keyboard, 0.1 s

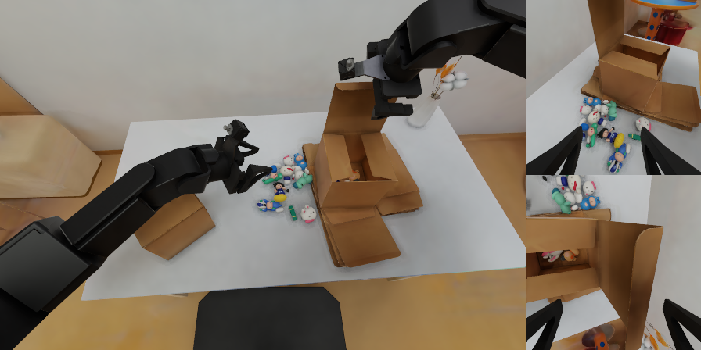R 231 340 389, -1 94 35, -3 -35 94, 99. L -7 431 283, 80 44 41, 47 -3 -88, 59. Base. Camera 672, 0 87 50, 100 0 0

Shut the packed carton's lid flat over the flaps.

R> f10 s4 k5
